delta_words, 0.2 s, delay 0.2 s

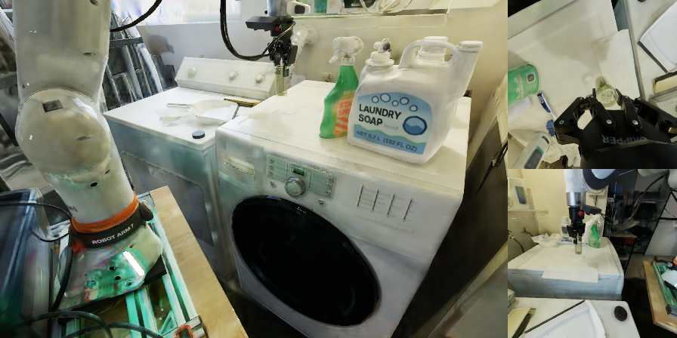R 85 211 917, -1 100 1, -51 -1 86, 47. Camera 429, -4 56 83, 100 7 0

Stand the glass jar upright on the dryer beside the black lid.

R left 70 away 2 tipnear 1 cw 1 tipright 1 close 40
